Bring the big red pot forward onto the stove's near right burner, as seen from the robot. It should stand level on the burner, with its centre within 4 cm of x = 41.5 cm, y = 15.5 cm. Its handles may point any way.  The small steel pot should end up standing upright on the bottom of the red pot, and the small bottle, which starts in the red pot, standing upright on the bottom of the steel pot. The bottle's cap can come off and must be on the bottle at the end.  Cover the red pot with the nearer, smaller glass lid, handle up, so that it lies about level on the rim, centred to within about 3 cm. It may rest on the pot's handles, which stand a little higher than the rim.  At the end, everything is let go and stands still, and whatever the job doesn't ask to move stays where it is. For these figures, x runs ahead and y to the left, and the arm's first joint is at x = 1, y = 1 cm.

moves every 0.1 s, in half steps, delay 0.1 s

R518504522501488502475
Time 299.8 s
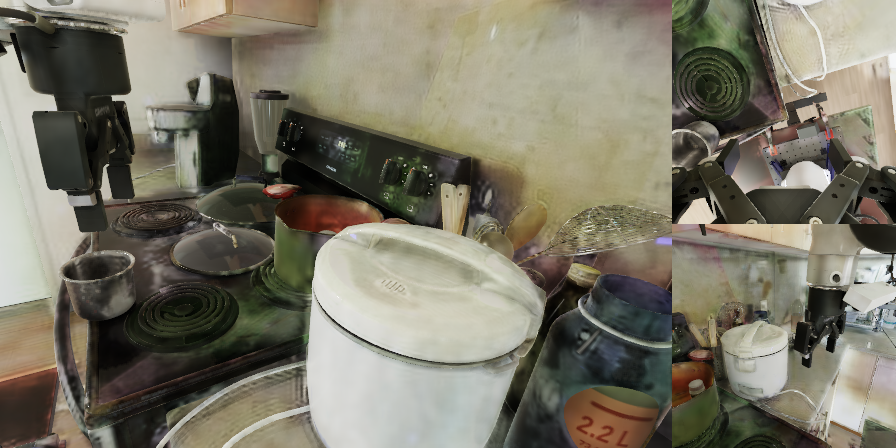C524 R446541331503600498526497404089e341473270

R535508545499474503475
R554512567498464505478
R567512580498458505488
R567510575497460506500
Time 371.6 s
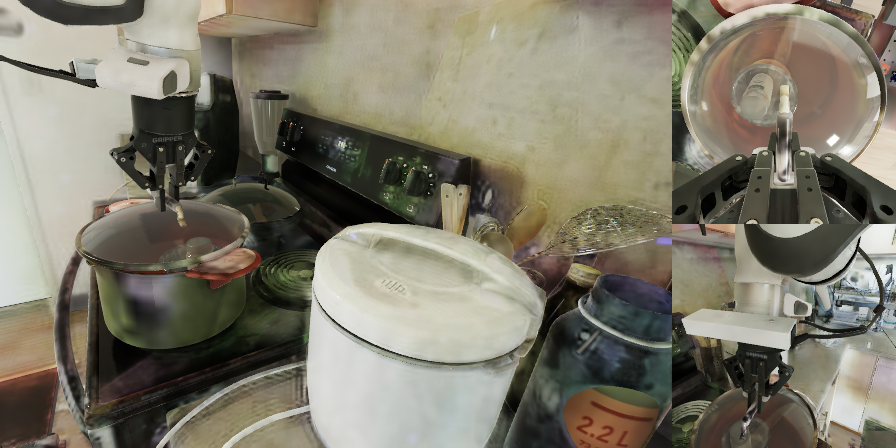C524 R440552372485598515430500428016e363465281

R498500501500500500535
R498500501500500500534
R498500501500500500534
R498502501498500501525
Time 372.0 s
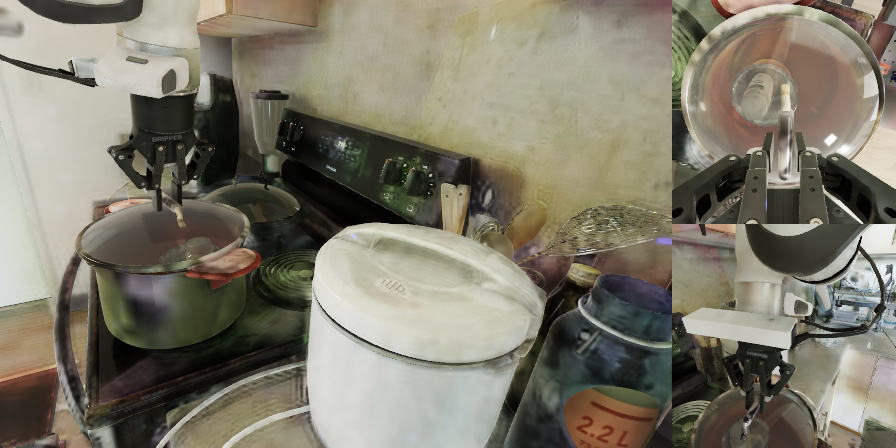C524 R440552372486598515430501428029e363465281

R498506501498500501517
R498508501498500501508
R498508501
R498508501
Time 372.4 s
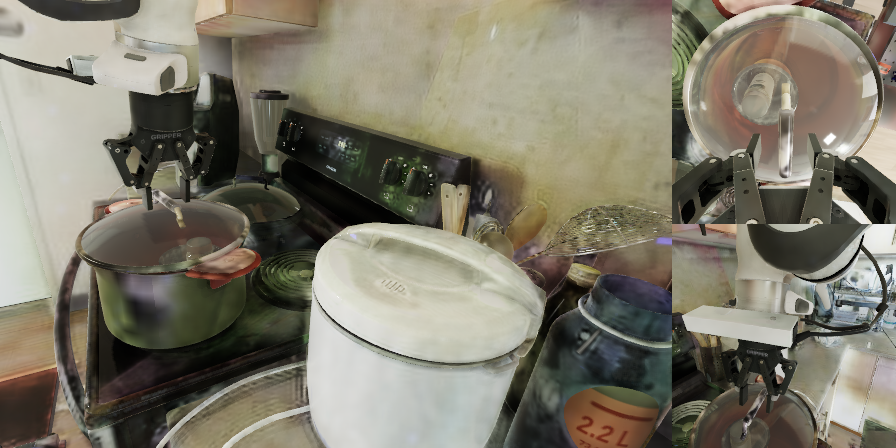C524 R440551372486598515430501428050e362465281

R499506503
R501504502
R502502504
R502502504
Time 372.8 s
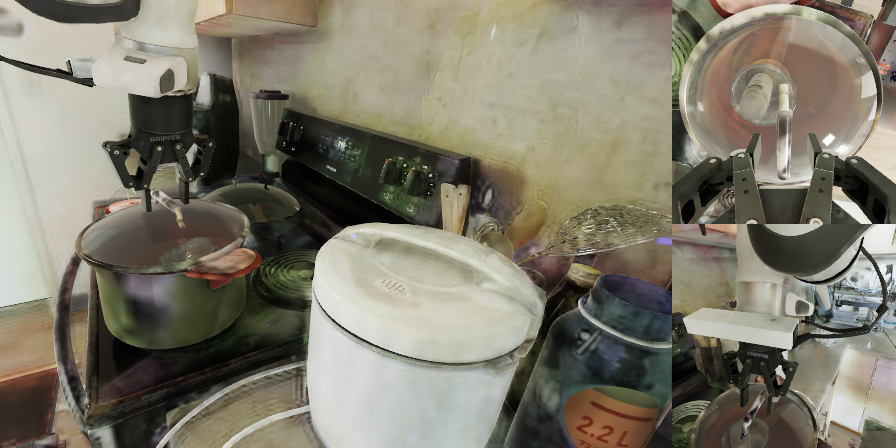C524 R440552372485598515430500428050e362465281

hold
R504458503
R504416503
R503370501
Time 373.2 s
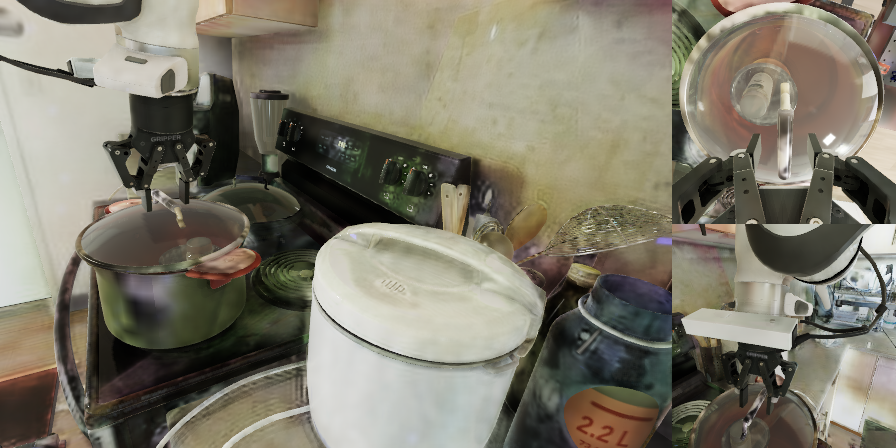C524 R440551372485598515431501428050e362465281

R500340496
R501376488
R501422486496506502500
R502466483495506503500
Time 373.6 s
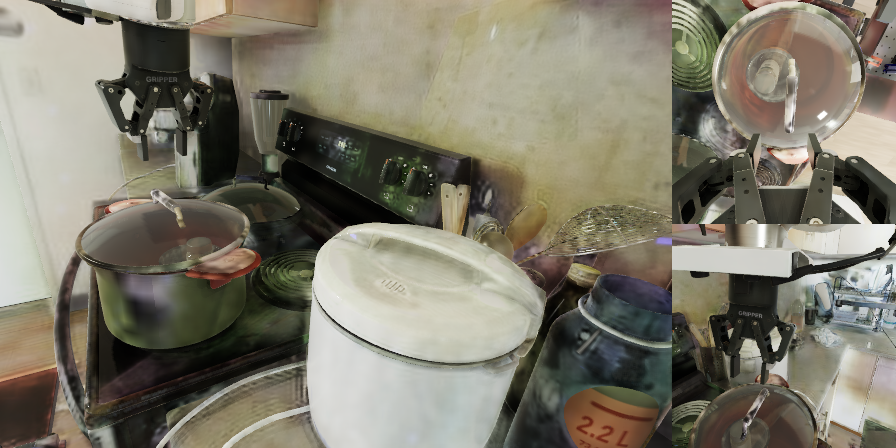C524 R440532374486598516432502427050e362465281

R504490482495506503500
R505494484495504503500
R503494485495504503500
R505494488496504500500
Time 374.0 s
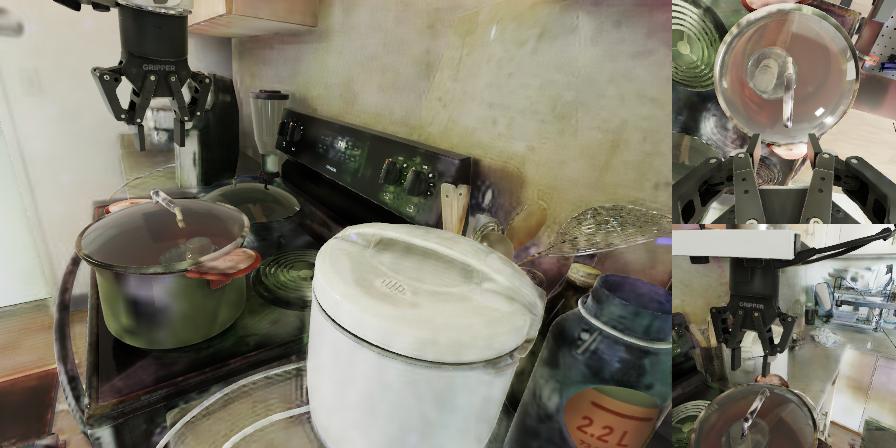C524 R439530373485598516431501428050e361466280

R505494493
R503496496
hold
hold
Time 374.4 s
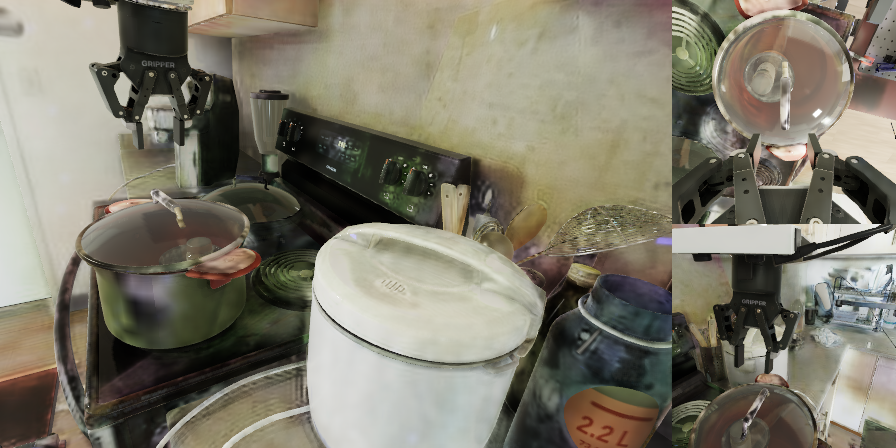C524 R440530372485598515430500429050e361466280

hold
hold
hold
hold
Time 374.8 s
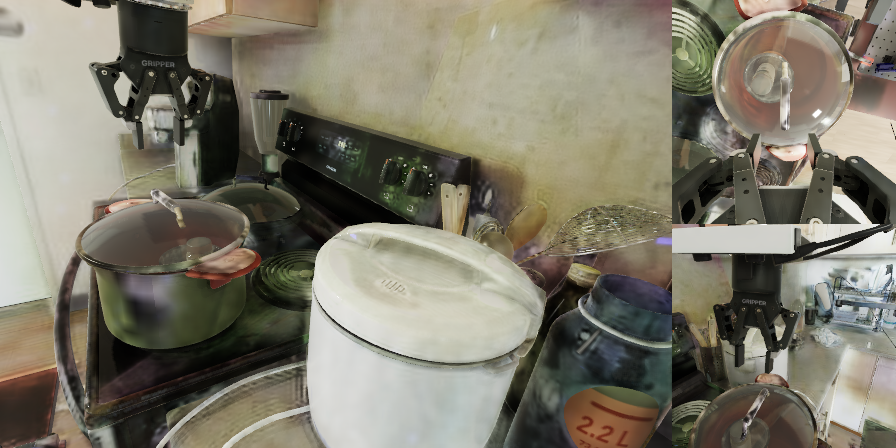C524 R440530372485598514430500429050e361466280

hold
hold
hold
hold
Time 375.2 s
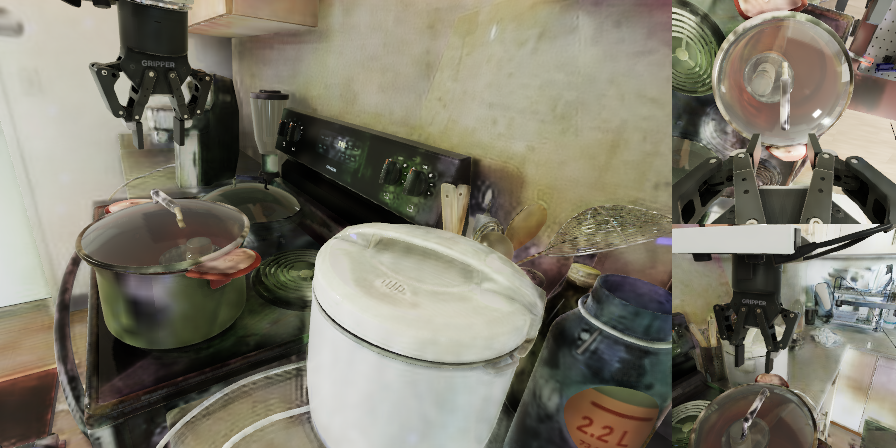C524 R440530372485598514430500429050e361466280

hold
hold
hold
hold
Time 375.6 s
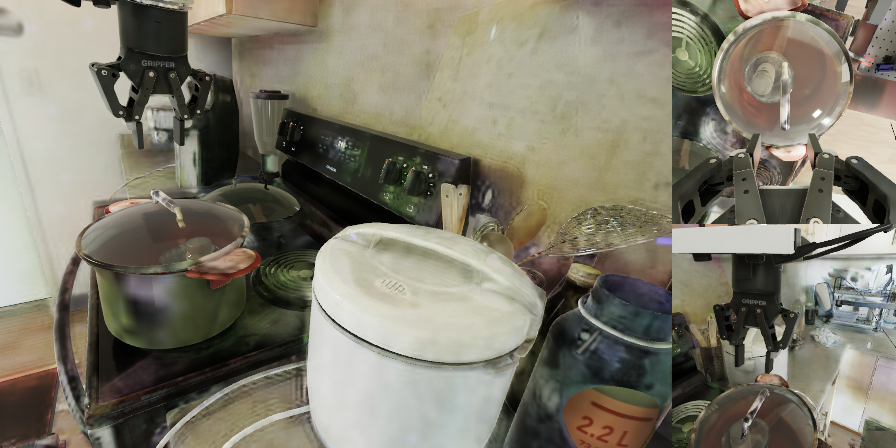C524 R440530372485598514430500429050e361466280

done
